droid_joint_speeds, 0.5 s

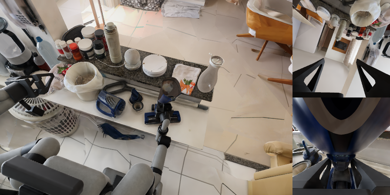R joints 14 12 0 -104 11 -1 -26, 566 -140 92, 90 44 0, 44 -89 -7, 48. L joints 35 69 126 -138 20 -48 -79, 275 259 511, 93 0 -37, -14 93 -34, 89. Camera 29 -226 999, 50 17 -85, 33 -94 0

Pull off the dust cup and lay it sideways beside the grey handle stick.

[0.00, 0.00, -0.01, -0.01, -0.01, 0.02, 0.01, 0.00, 0.00, 0.00, 0.00, 0.00, 0.00, 0.00, 0.00, 0.00]
